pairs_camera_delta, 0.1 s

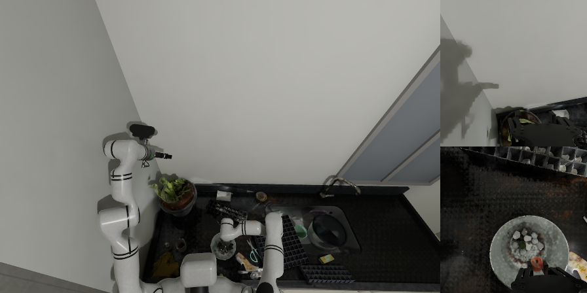R 29 599 1061, -1 71 71, 99 9 -7, 22. L -277 45 879, 8 11 99, 98 15 -9, 62. Camera 1255, 1 -70 -72

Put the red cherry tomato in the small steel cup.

R: position x=-20 y=-29 z=-23 rotation rx=+0.8 ry=+1.5 rz=+3.5 grip=-1
